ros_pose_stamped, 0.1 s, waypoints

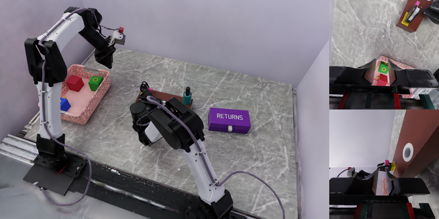R 379 80 97, 100 3 -7, -7 -5 -100, 25. L 454 290 155, 21 -50 -84, -92 -39 0, 39. Camera -211 -204 799, 59 21 -78, 33 -95 -1
right_pose: {position: {x: 0.3787, y: 0.0798, z: 0.0970}, orientation: {x: -0.536, y: 0.496, z: -0.487, w: 0.479}}
right_gripper: {position: 0.0249}
left_pose: {position: {x: 0.4541, y: 0.2896, z: 0.1547}, orientation: {x: 0.800, y: -0.529, z: 0.235, w: 0.157}}
left_gripper: {position: 0.0388}

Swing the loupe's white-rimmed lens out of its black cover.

right_pose: {position: {x: 0.3822, y: 0.0767, z: 0.0859}, orientation: {x: -0.528, y: 0.515, z: -0.469, w: 0.486}}
right_gripper: {position: 0.0242}
left_pose: {position: {x: 0.4515, y: 0.2902, z: 0.1605}, orientation: {x: 0.796, y: -0.534, z: 0.236, w: 0.157}}
left_gripper: {position: 0.0391}
